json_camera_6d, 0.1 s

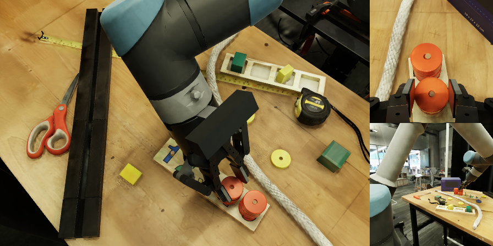R 72 93 475, 45 74 50, -70 64 -32, 33. Camera 538, -1 -46 -89
{"arm": {"position": [0.072, 0.093, 0.475], "rotation": [0.557, 0.207, -0.805, -0.700, 0.639, -0.320], "gripper": 0.033}}

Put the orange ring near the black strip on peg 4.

{"arm": {"position": [0.072, 0.094, 0.477], "rotation": [0.556, 0.205, -0.805, -0.699, 0.639, -0.320], "gripper": 0.020}}
